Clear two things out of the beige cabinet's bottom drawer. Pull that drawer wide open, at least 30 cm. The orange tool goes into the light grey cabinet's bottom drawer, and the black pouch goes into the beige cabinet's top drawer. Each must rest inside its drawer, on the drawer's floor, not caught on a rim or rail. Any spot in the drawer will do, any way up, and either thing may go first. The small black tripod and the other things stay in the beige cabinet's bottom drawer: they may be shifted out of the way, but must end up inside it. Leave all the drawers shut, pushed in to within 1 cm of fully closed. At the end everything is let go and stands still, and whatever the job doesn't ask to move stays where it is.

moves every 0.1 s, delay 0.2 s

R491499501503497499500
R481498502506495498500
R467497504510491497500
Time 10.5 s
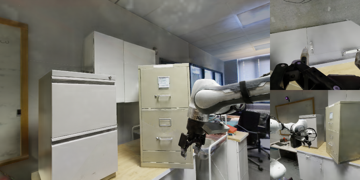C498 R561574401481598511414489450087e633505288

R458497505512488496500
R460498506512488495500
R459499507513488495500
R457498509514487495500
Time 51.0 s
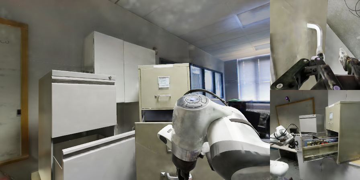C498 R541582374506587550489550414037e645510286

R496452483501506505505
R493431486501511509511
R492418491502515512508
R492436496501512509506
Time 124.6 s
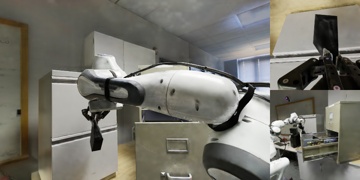C498 R448538418473585545415501448012e556520316

R481538493492500497490
R485531495493500497490
R486533496493500497490
R486536495492500496490
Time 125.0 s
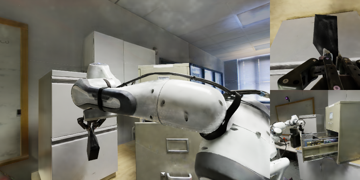C498 R444549417476588541415501448012e552523318

R485540494491500496490
R486543495491500496490
R488545497491500496490
R489543497491500496490
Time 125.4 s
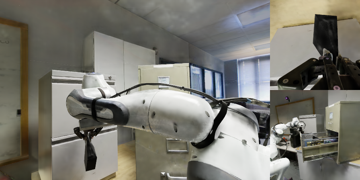C498 R440562417479591536415501448012e548528321

R491543496491500496490
R492543496490500496490
R494540496491500496490
R494541496491500496490
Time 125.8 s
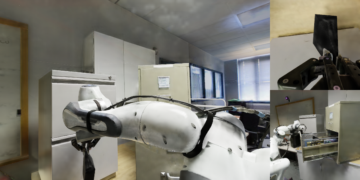C498 R438575417483594531415501448012e545533324

R494542496490500496490
R494539496490500496490
R493540496490500496490
R493542497491499496490
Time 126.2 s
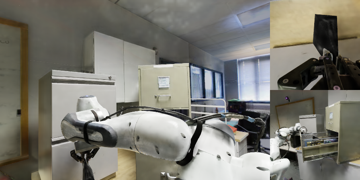C498 R437590417488596524415502448012e542539328

R493537496492499497490
R495530496493500498490
R496522495494500499490
R497517494494500499490
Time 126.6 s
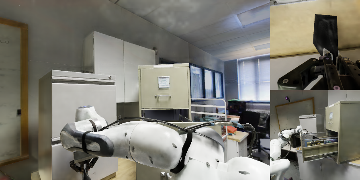C498 R436602417491598519415502448012e540544333

R496515493494500500490
R496509494495500500490
R496504495495500501490
R497503495495500501536
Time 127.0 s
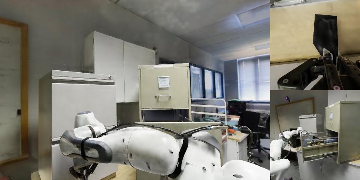C498 R436608417492598517415502448012e539547334

R497503495495500501536
R497503494496500500534
R497502494496500500525
R498502495497500500516
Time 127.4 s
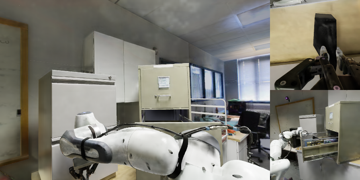C498 R436608417492598517415502448027e539548334

R499500497498500500507
hold
hold
hold
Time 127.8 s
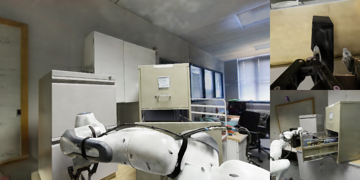C498 R436609416492599514415500448048e539549336

hold
hold
hold
hold
